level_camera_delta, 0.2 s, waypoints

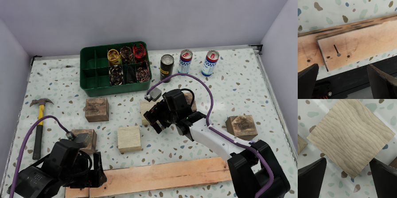R 26 825 358, -55 69 47, 65 0 76, 71. L -193 767 114, 30 90 32, 95 -31 -3, 81. Camera 872, -1 88 47, 100 1 0

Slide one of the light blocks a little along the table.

R470510515497503500499 L496526486494494500500
